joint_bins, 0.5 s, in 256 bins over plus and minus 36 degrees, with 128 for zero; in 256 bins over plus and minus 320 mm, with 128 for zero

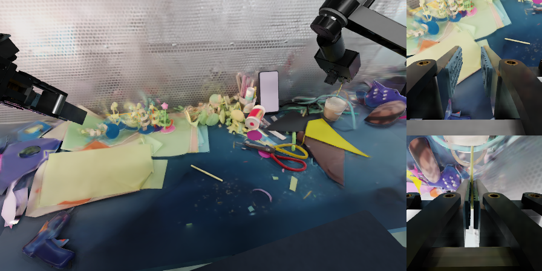R joints 20 31 -92 42 110 -97, 562 -650 168, 30 -77 -56, 93 36 0, 2. L joints -58 49 -94 57 -90 151, 410 120 284, 47 -33 -82, -57 -82 0, 21. Torso joints 0. Base. Head -16 42. Camera 104 -15 466, 71 -21 -67, -28 -96 0

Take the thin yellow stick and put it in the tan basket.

116 123 123 124 121 136 1 128 128 128 128 128 128 70 128 128 128 128 128 128
